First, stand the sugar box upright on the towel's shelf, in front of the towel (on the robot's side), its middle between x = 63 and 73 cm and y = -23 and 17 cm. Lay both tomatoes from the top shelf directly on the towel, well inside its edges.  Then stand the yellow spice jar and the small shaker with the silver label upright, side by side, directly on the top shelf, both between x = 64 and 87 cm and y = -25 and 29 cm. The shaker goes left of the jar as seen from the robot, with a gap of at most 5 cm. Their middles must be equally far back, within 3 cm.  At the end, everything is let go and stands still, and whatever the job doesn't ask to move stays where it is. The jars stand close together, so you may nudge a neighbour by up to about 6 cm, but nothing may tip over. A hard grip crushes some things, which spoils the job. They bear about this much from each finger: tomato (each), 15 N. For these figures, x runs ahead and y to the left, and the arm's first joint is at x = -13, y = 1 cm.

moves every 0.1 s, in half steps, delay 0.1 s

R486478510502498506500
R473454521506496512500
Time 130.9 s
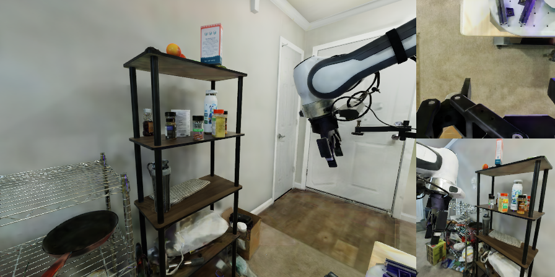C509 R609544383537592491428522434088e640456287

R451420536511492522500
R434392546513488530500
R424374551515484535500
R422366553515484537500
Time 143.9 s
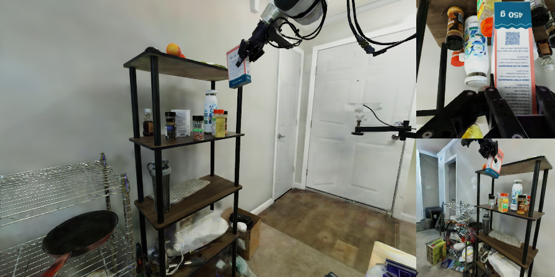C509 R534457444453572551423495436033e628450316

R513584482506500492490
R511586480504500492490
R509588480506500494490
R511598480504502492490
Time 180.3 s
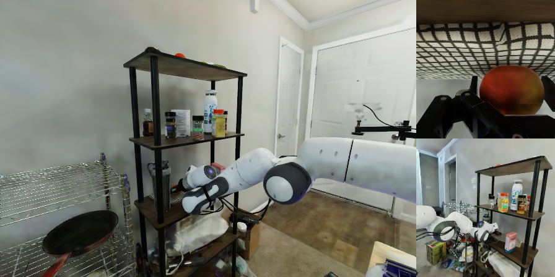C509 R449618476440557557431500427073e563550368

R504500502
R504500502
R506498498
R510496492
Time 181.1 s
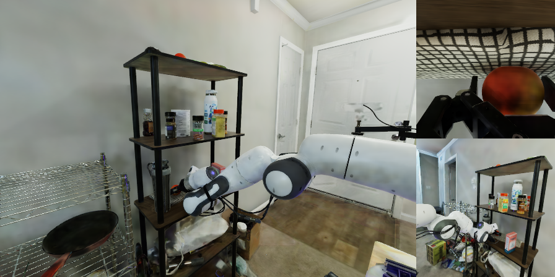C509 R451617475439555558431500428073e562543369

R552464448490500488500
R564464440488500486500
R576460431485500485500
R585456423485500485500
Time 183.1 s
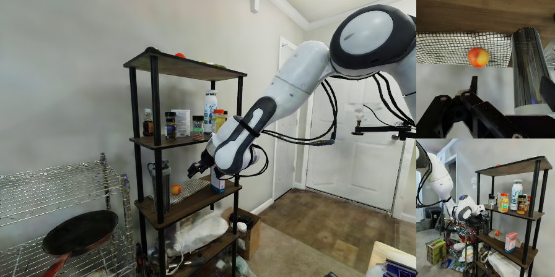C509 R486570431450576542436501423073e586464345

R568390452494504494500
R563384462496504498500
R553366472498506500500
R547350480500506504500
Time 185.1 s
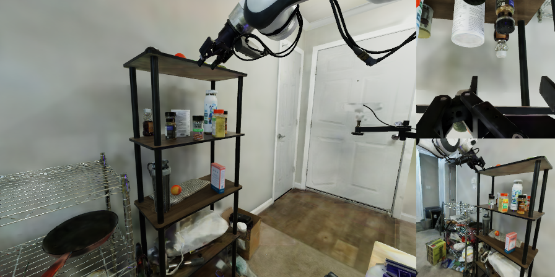C509 R495453424438556555434502425073e619449313

R502360546502514508500
R482374563502516508500
R461410581500518508500
R443440594500518508500
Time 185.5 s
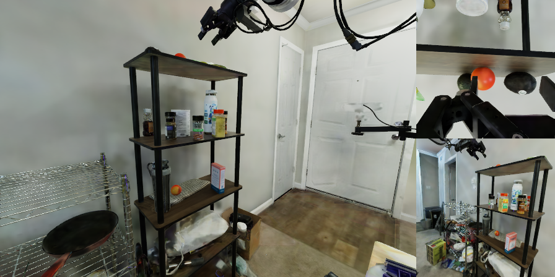C509 R494432427437551559432502426073e615450317

R443464592498518506500
R443484590498516504500
R449490584498516504500
R457494574498516504500
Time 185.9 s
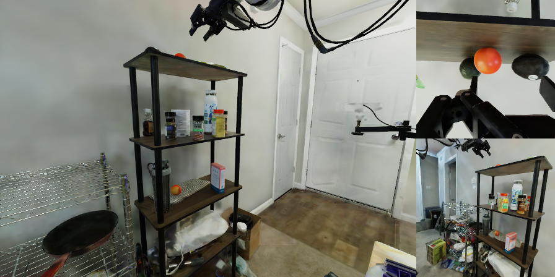C509 R485429437439548563429502429073e605452327

R466494565496516504500
R480494551496514504500
R486494543496512504500
R489496536496512502500
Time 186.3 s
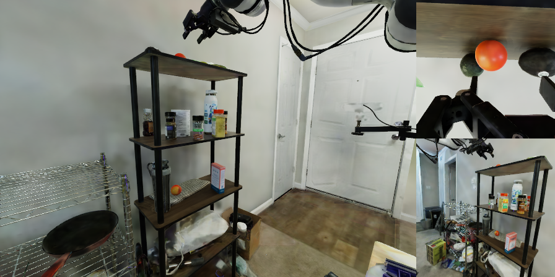C509 R479429443440547565427502431073e598455334

R491498532496512502500
R493500530496510502500
R493502528496510502500
R493502528496510502500
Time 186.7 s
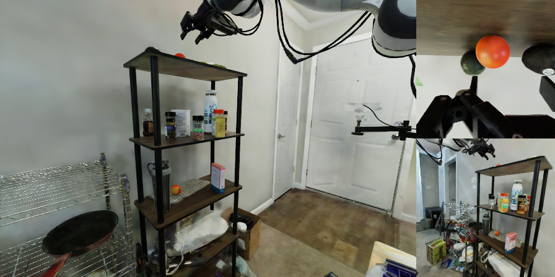C509 R477429446440546565427501432073e595457337

R493502526496510500500
R497502522496510500500
R499502518496510500500
R502502514496510502500
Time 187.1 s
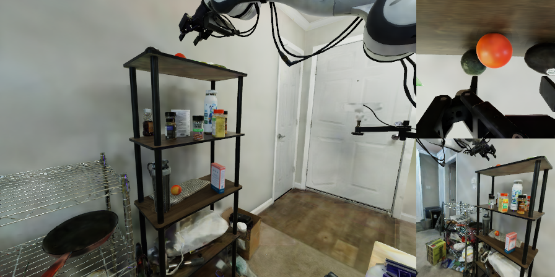C509 R475429448441546566426502433073e593459339

R504502510496508502500
R506502508496508502500
R506502508496508500500
R506502508496508500500
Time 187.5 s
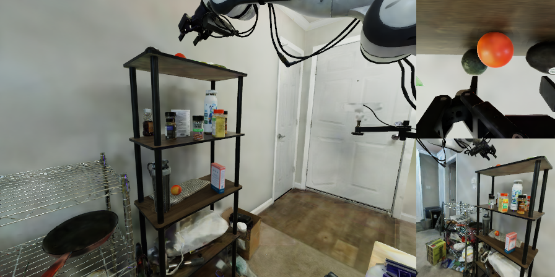C509 R475429449442546567425501434073e592459340

R504502506
R502500504
R502502504
hold
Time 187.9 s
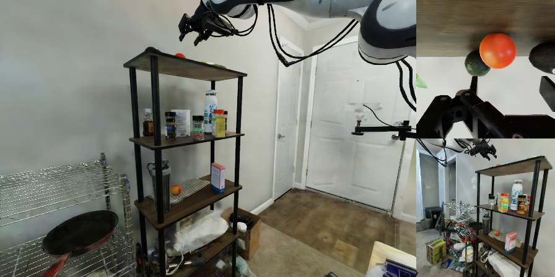C509 R475429449443547567423500436073e591460340

hold
hold
hold
hold
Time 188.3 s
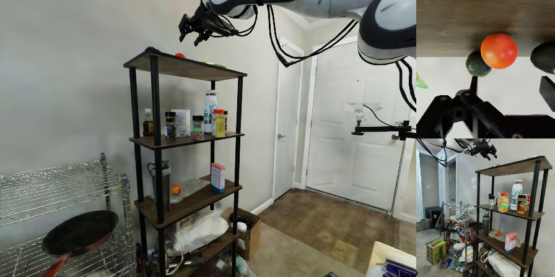C509 R475429450444547568423500436073e591460341

R490518512502496502500
R479536527504492504500
R468556543506488506500
R460570555506484506500
R470560549506484506500
R470550549506486506500
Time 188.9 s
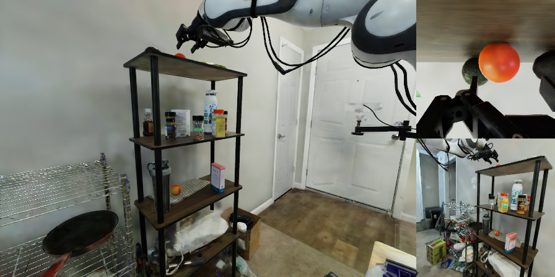C509 R470438456440545566426500433073e589462343

R470536543506486506500
R469526535504486506500
R477512525504488506500
R477502525504490508500
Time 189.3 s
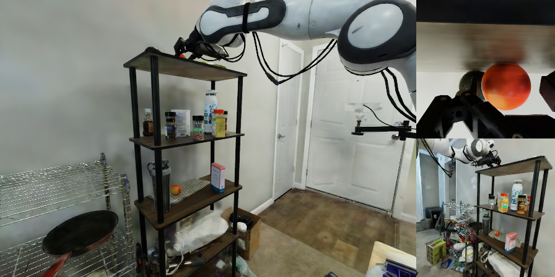C509 R466445462438544565428501431073e586465347

R479496525504492508500
R477496525502492506500
R483494523502492506500
R485496521502492506500
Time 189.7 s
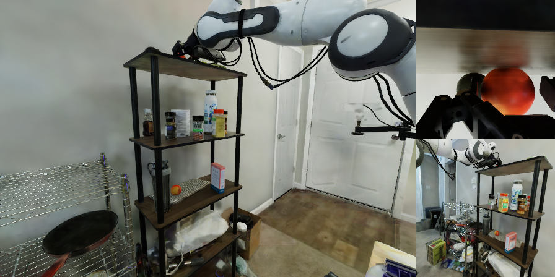C509 R463446464437543565429501430073e584468350

R487496520500494504500
R487494518500494504500
R489494516500494504500
R487496514500494504500
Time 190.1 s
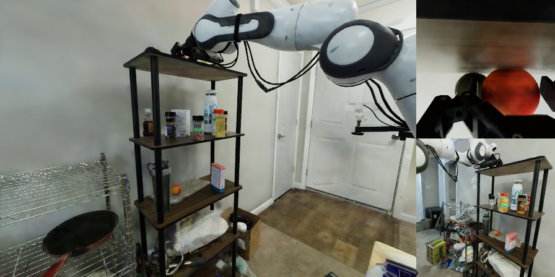C509 R462446466436542565429501430073e581471353

R487498514500494502500
R490498512500494502500
R492496508500494502500
R496494504500494502500
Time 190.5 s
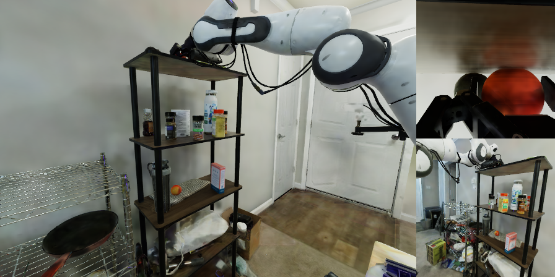C509 R460446468436541565429500430073e579474354

R498494502500494502500
R498496500500494500500
R498496500500494500500
R500498502498494500500
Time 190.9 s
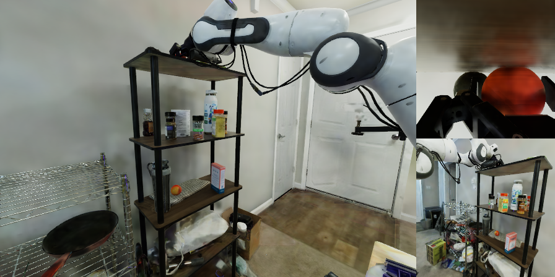C509 R460446468436541565429501429073e579475355

R502498504
R504500506
R502500504
hold
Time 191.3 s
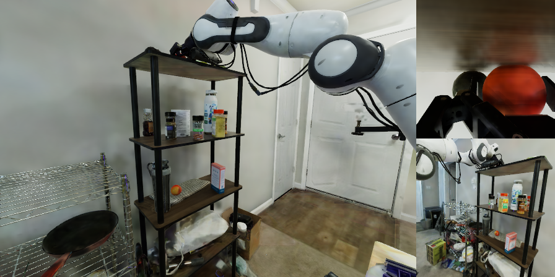C509 R460445468434541563431500428073e578476356

hold
hold
hold
hold
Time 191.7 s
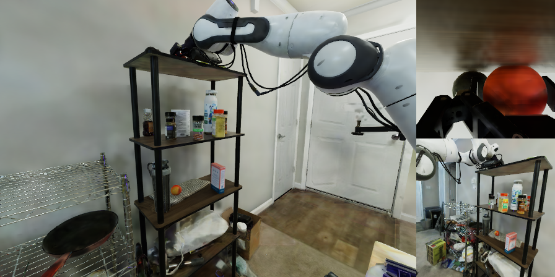C509 R460445468434541563431500428073e578476356

hold
R500500500500500500484
R500500500500500500484
R500500500500500500487
hold
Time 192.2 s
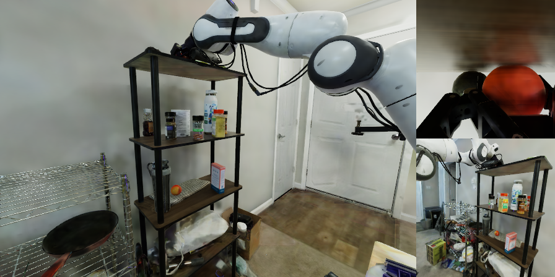C509 R460445468434541563431500428057e578476356

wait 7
R504492496
R508484492
R514472488
R517462483
R517466483
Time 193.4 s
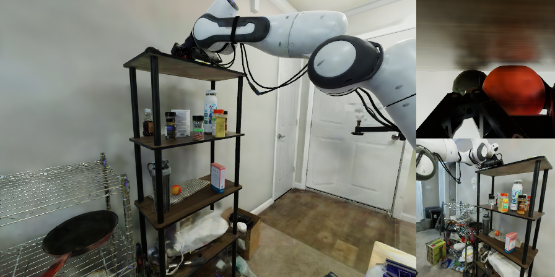C509 R460444468434541563431500428057e578476356

R513474486
R510484490
R508490492
R506492494
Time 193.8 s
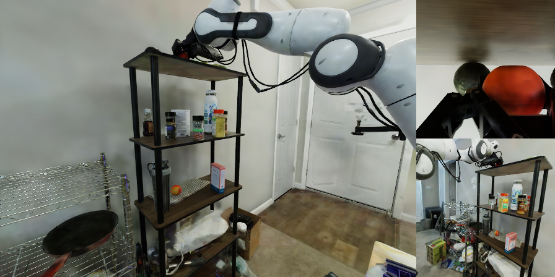C509 R461441467434541563431500428057e579475356

R506492494
R506492494
R506494494
R504496496
hold
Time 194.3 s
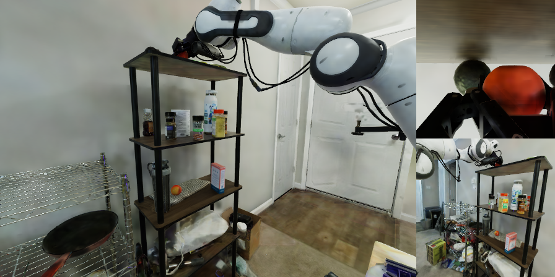C509 R462440466434541563431500428057e579475356

R502504498
R500506500
R500506500
hold
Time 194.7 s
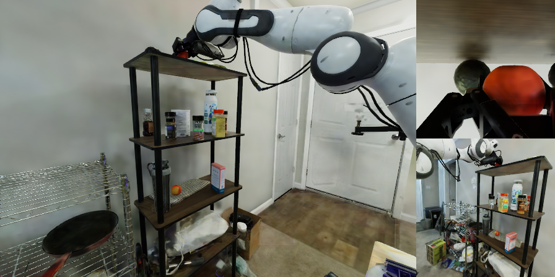C509 R462441466434542563431500428057e579474355

hold
hold
R500496502
R500496502
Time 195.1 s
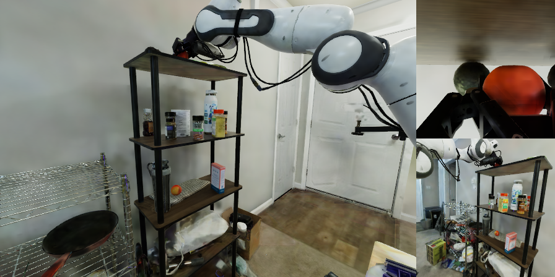C509 R462441466434542563431500428057e579474355

hold
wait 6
R508500494
R515498485
R535496467498500498500
